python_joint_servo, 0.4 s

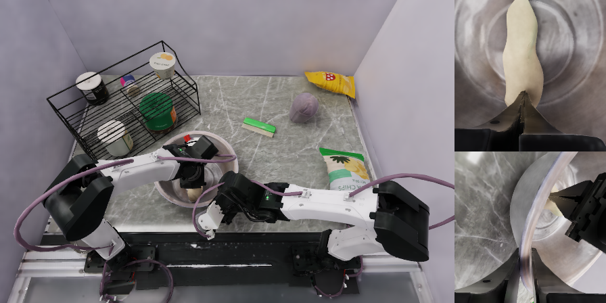R joints 66 81 44 -13 -2 -71, 168 12 101, 24 61 -76, 59 53 61, 15. L joints -46 95 56 -37 -14 -45, 230 96 48, 35 -1 -94, 1 -100 1, 0. Camera -123 8 861, 51 -2 -86, -1 -100 2
right.servo_j([1.145, 1.414, 0.760, -0.222, -0.031, -1.232])
right.gripper.move(0.015)
left.servo_j([-0.801, 1.653, 0.980, -0.644, -0.252, -0.785])
left.gripper.move(0.000)

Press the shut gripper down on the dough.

right.gripper.move(0.007)
left.servo_j([-0.811, 1.614, 0.822, -0.509, -0.252, -0.802])
